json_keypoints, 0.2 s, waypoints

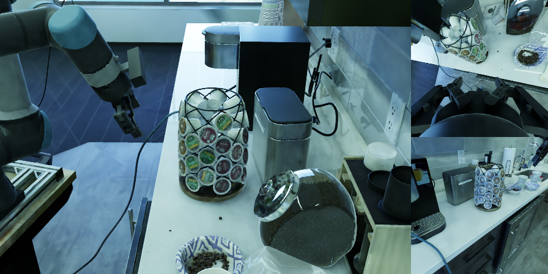R 485 16 294, 17 46 -87, 42 -83 -35, 85. Camera 889 -800 749, -25 84 -49, 96 28 0
{"arm": {"points": [463.6, -39.0, 398.6, 462.3, 59.7, 312.5, 506.7, -27.8, 275.4]}}

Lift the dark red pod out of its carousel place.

{"arm": {"points": [521.8, -52.9, 374.4, 496.7, 49.1, 296.1, 572.7, -13.8, 260.2]}}
